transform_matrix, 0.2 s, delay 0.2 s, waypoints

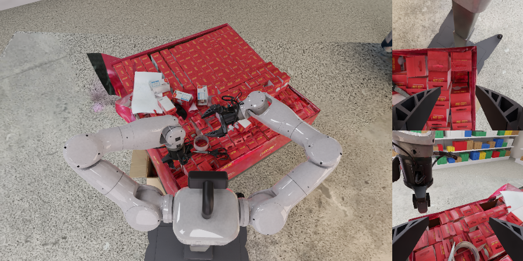R 383 -2 255, -16 86 -48, 98 18 0, 89. L 238 111 146, -15 -10 -98, -54 84 0, 62. Camera -170 42 1169, 50 0 -87, 3 -100 2
right matrix: -0.090 0.983 -0.158 0.383 0.475 0.182 0.861 -0.002 0.876 0.002 -0.483 0.255; gripper: 0.089
left matrix: -0.830 -0.537 -0.149 0.238 -0.528 0.844 -0.100 0.111 0.180 -0.005 -0.984 0.146; gripper: 0.062

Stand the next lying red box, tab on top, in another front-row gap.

done
